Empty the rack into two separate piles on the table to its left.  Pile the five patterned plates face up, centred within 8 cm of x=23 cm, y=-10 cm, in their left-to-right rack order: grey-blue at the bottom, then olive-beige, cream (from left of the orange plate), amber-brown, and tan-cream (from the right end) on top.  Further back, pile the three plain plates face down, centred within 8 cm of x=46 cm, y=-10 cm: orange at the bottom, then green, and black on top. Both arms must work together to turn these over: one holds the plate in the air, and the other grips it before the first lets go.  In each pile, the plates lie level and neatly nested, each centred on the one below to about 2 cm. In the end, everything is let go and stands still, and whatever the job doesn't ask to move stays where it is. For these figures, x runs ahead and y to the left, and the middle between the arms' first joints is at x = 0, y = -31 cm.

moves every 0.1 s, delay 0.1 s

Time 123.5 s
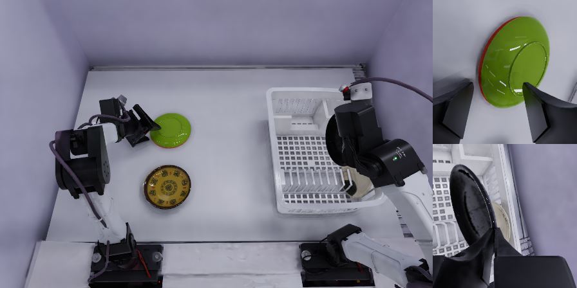C560 R593666355538552576589458484005 L446734399536572559570437533062

L501498502
L501498502
L501498502
L501498502
L500499502
L500499502
L500499502
L500499502
L500499502
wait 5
R486493504503498500496 L499499501500500502500
R473486507506496500496 L498498501499500505500
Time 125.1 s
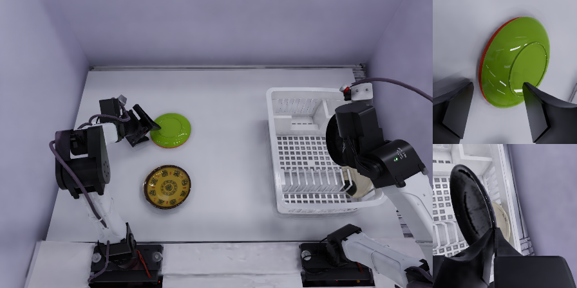C560 R593665355538552577589458484005 L446734399536572559571438533062

R466481510508496500496 L497499500498500506500
R465481510509498500496 L494492495497500505500
R468483510510500499496 L489486490497501504500
R470484509510501499496 L486481487498501502500
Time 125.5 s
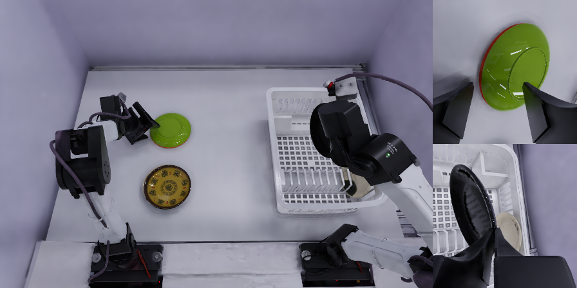C560 R581660358529547583591460491005 L445733401532574559572440535062

R468486511511500499496 L488469489496501499500
R466486513512500499496 L491462490493500495500
R465486513513500500496 L496460490491500492500
R462488514513499500496 L508459487488500489495
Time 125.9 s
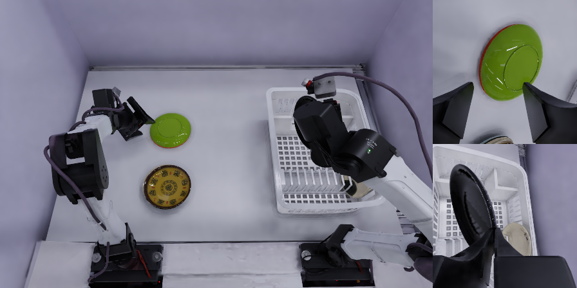C560 R569657361525540588591459493005 L441725401531575559572441536062

R462489515513499500496 L516460482485499486495
R462491515513498500496 L522461482483499485500
R461496516512497499496 L527460483482498484500
R460501516512497497496 L532461484482498483500
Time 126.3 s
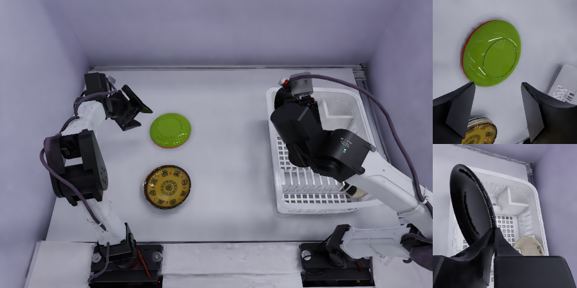C560 R556654365519531593592461494005 L442712402536576554567439542058

R461507515511496495496 L536465484482498483500
R459514515510496494496 L539470484480498483500
R459515514509495494496 L539473484479498483500
R460515514509495495496 L538476487478498483500
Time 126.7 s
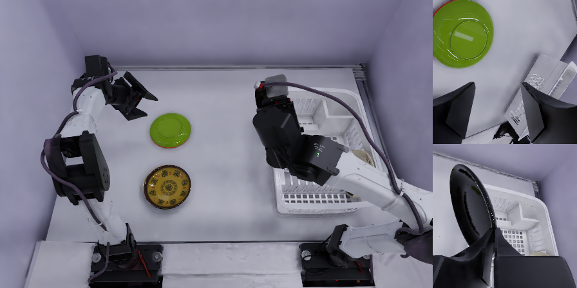C560 R543655369514521597591459496005 L451697402544576549559435548058

R461518513509495496496 L538478487478498483500
R461521513508494496496 L537479487477498483500
R462522512508494496496 L536478487477497483500
R462524512508493495496 L536475488477497483495
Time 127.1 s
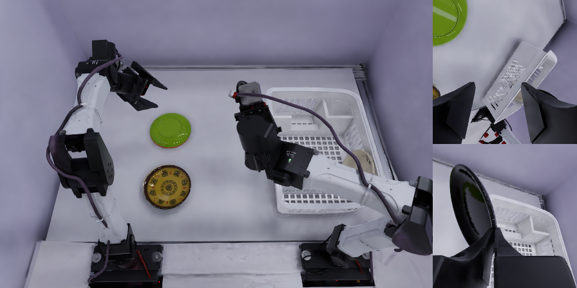C560 R531661373508514599590456498005 L460686403552575541550434556058

R462526511507493495496 L536474488477497483495
R462526510507492495496 L534474488477498484500
R460526510506491496496 L531477488478498485500
R459527510506490496496 L528479487479498486500
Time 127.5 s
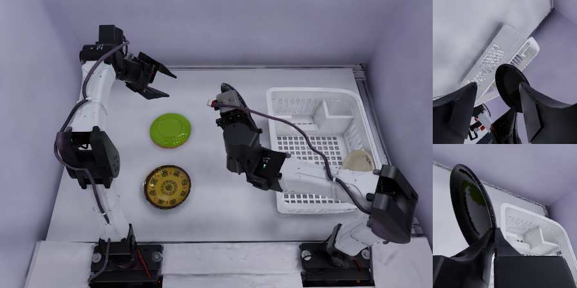C560 R521668377505507600587451500005 L469675404560572535540435564053

R460525509506490496496 L524484487480498487500
R461520509506490496496 L523496487482499490500
R461514508506490497496 L524507488485500493500
R471504505505492499496 L527517489487501495500
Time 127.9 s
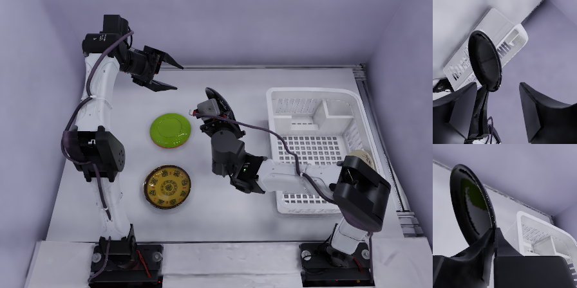C560 R510676380499503600585447503005 L475667404565569531533437571053

R480496502504494501496 L529522491489501496500
R488491499503495502496 L521519493492501496500
R491492499502496502496 L518513495495500497500
R492495499502496501496 L515505496498499497500
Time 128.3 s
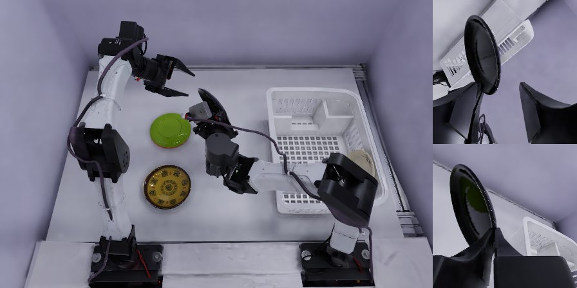C560 R506677381496501600584446503005 L483673402567570523533444576053

R492496498501496501496 L516503495
R493497498501496501496 L514501493
R495499499 L511501494
R497499500 L508502495
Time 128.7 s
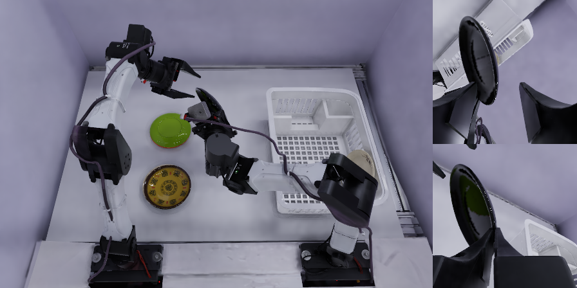C560 R505676381494500600584446505005 L487675402568569523532443576053

L508504494
L510504493
L510505493
L508503493
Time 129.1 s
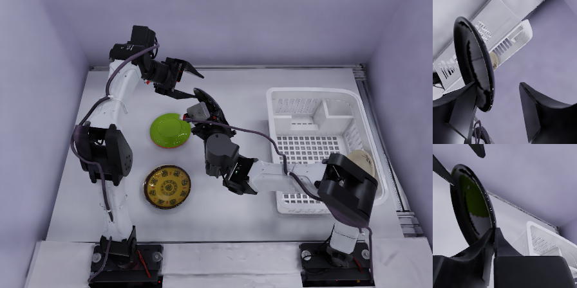C560 R504676381492499600584447506005 L490676402568569524531443576053

L504502493
L502501493
L501500493
L500500493
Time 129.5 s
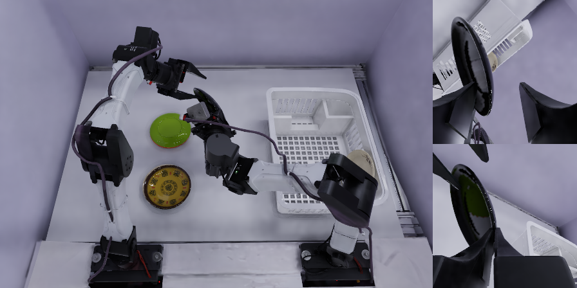C560 R504676381492499600584447506005 L491677403568569524531443576053

L501500492
L501500493
L501499495
L501500498
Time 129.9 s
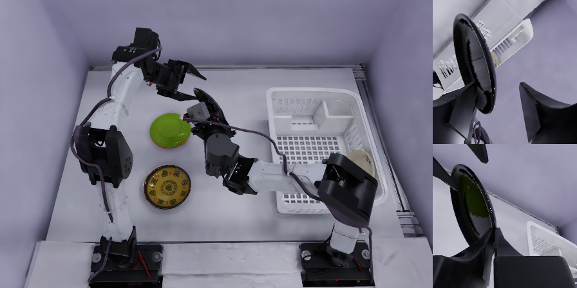C560 R504676381492499600584447506005 L491676401568569524531443577053

hold
L500502499
L500502499
hold
hold
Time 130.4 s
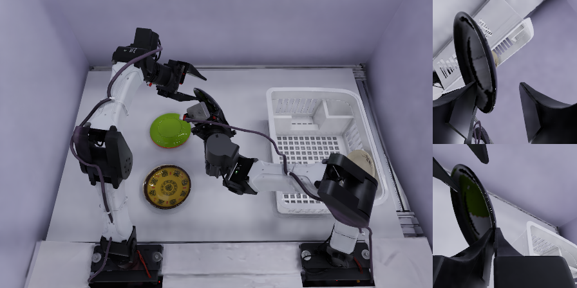C560 R504676381492499600584447506005 L491676401568569523531444577053

hold
hold
L500500500500501500460
L500500500500501500460
L500500500500500500460
